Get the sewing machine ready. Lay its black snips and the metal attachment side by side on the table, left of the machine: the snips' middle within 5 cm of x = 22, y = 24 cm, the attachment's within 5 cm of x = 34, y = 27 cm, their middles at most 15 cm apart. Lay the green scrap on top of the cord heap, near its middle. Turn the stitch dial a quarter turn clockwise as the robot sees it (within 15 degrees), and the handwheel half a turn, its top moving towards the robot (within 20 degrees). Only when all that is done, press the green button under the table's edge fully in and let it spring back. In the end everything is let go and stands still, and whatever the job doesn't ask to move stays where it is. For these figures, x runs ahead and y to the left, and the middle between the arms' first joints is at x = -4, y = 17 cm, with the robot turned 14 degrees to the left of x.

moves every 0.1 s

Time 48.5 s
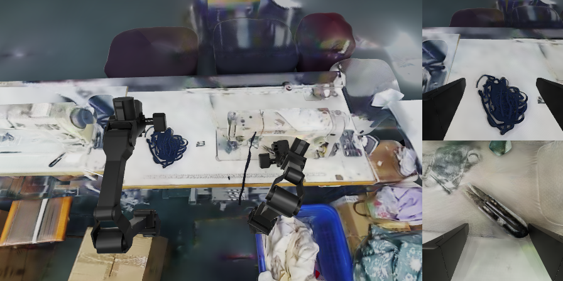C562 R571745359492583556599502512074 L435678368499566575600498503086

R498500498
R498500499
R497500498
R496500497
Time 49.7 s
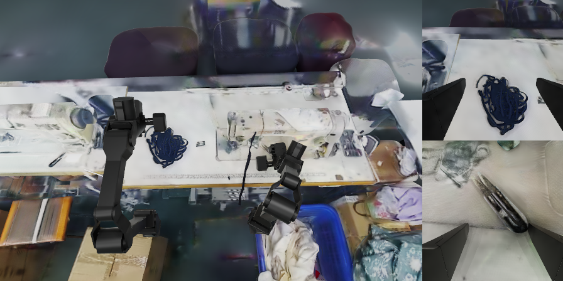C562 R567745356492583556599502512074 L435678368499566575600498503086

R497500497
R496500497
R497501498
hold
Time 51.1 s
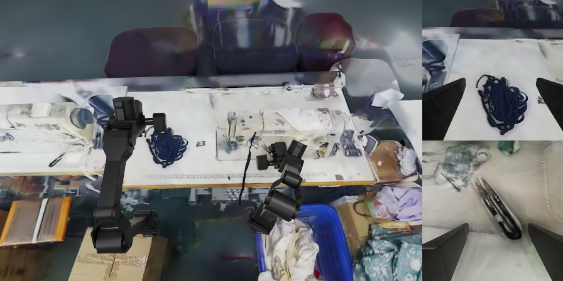C562 R568745358490582557599502513074 L435678368499566575600498503086

R501500503
R500500504
R501500505501499500500
R500500505502498500500
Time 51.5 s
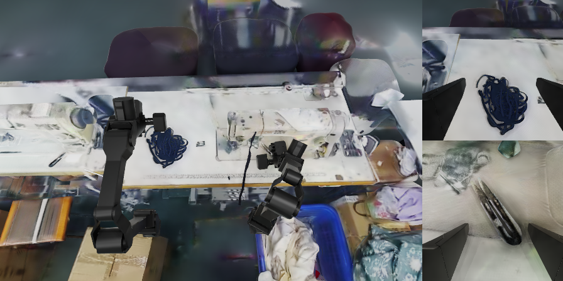C562 R568745359490581558599502515074 L435678368499566575600498503086

R501499505
R500500505501498500500
R500500505502498500500
R500500505
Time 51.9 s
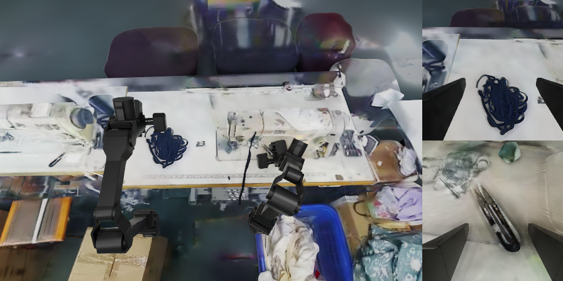C562 R568745361488579560599502517074 L435678368499566575600498503086

R500501505501498500500
R500501504
R500500503501499500460
R500499501501500500460
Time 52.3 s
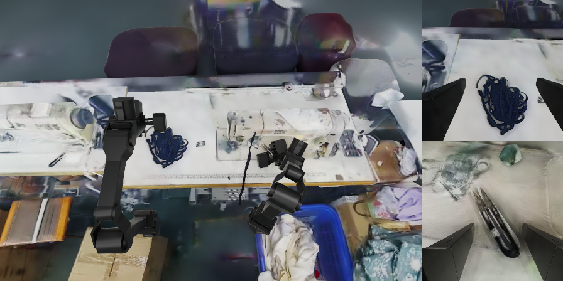C562 R568745362487579560598502519049 L435678368499566575600498503086

R500500500500500500460
R500500500500500500463
R500500500500500500477
R500500500500500500479
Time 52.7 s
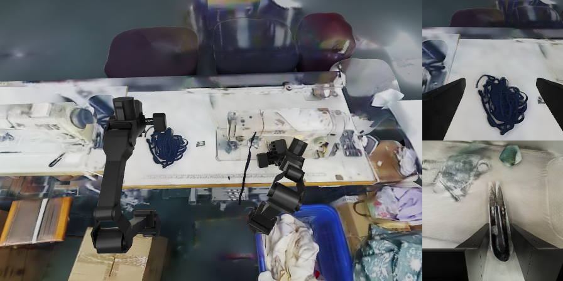C562 R568745362487579561598502519022 L435678368499566575600498503086

R500500500500500500479
R500500500500500500479
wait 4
R500489492
R499479484500502500490
R497470469501508500490
R494467458501514499490
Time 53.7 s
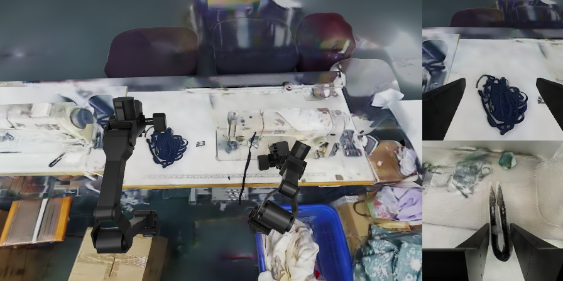C562 R567736354492578562599501512022 L435678368499566575600498503086

R488465455500513499490
R484464457500510500490
R474463465500501500490
R466463471499495500490
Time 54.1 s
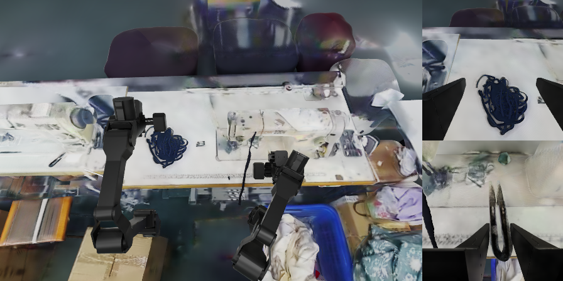C562 R560721338498579562600500503022 L435678368499566575600498503086

R459462477498489500490
R457464480497486500490
R456464484497484501490
R455464487498483501490
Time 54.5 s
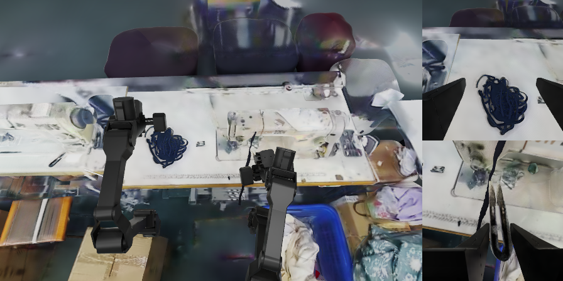C562 R545708332488581558598501520022 L435678368499566575600498503086

R453464492499482501490
R452465496500481501490
R452465499502481501490
R452467501502481501490
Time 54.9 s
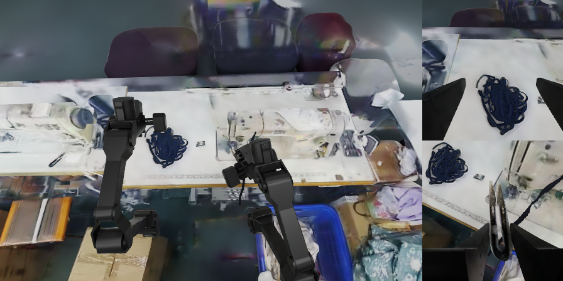C562 R523692330470580553588501548022 L435678368499566575600498503086

R454468503502481501490
R456469503501482501490
R467477502501486501490
R477483501501490501490
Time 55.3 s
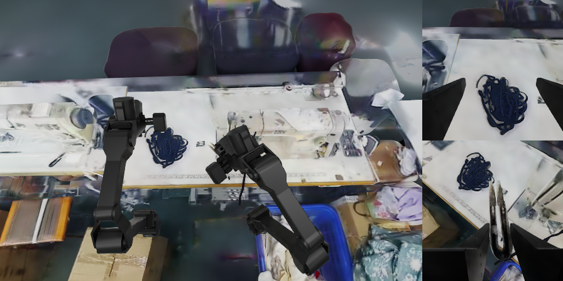C562 R507682332459579545575501566022 L435678368499566575600498503086

R490493500500495501490
R496497500
hold
hold
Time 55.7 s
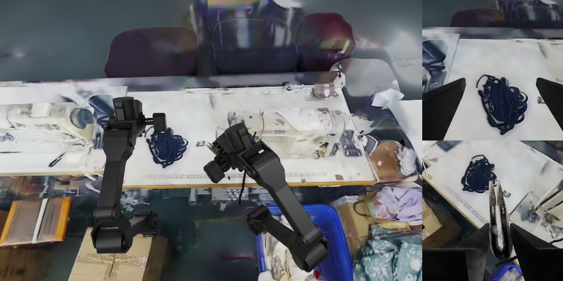C562 R505681332457579544573502568022 L435678368499566575600498503086

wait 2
R499502501
R495507506
R490515513
R486522519
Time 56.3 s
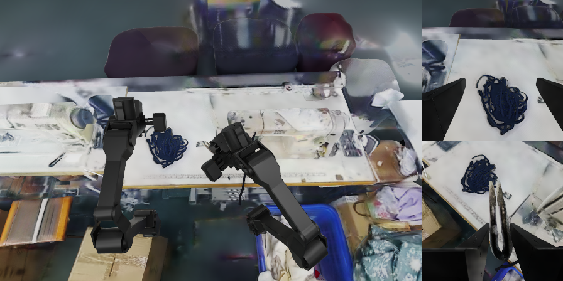C562 R502685335457579544573502569022 L435678368499566575600498503086

R482529522
R480535523
R480541523500501500490
R481547521
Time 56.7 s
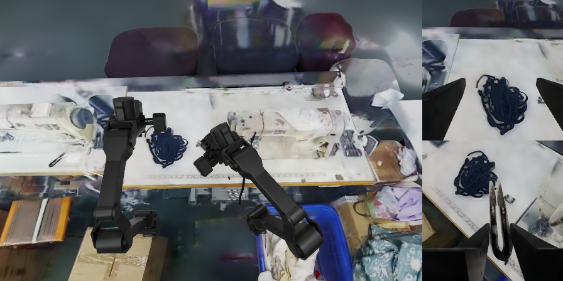C562 R495700344457579544573502568022 L435678368499566575600498503086

R482550517
R485552512
R488551507500501501490
R492550503
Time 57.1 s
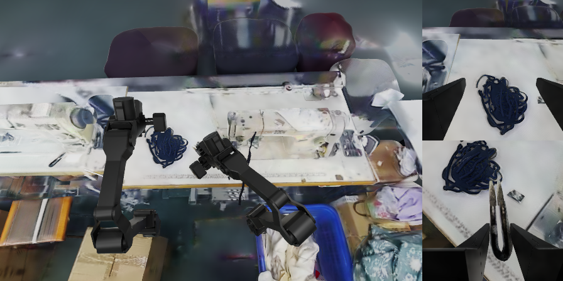C562 R490718348457579544573502568022 L435678368499566575600498503086

R495546500
R498541496
R499535494
R501528494
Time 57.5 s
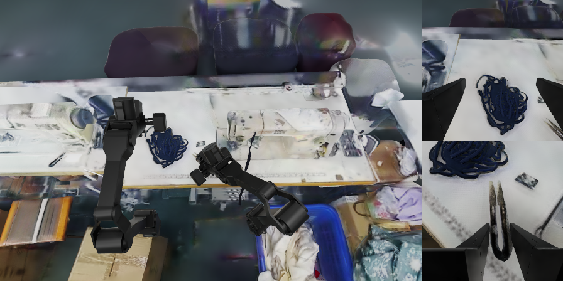C562 R489736346457579544574502568022 L435678368499566575600498503086

R501520495
R501512497
R500505499
hold
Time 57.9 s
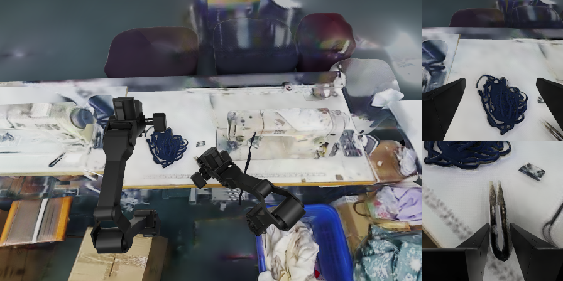C562 R489740345457579544574502568021 L435678368499566575600498503086

hold
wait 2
R501502500
R500503500
R500504500
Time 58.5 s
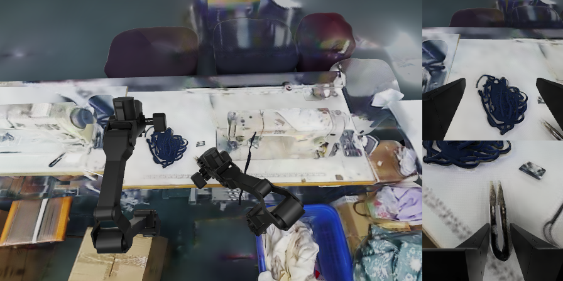C562 R489741345457579544574502568021 L435678368499566575600498503086

R500504500
R500505500
R500505500
R500505500
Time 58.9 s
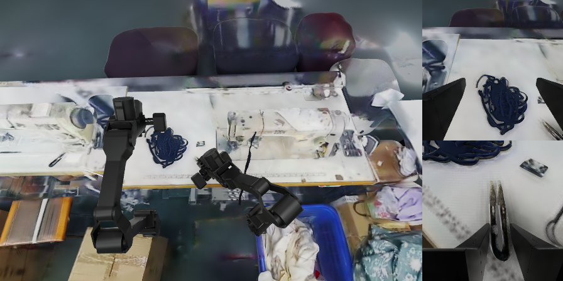C562 R489743345457579544574502568021 L435678368499566575600498503086

R500505500
R500505499
R500504500
R500505500
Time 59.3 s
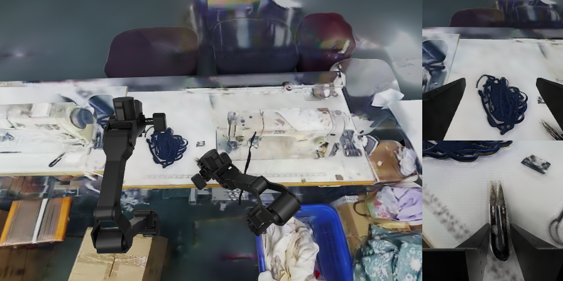C562 R489744345457579544574502567021 L435678368499566575600498503086

R500505500
R500505500
R500505500
R500500500
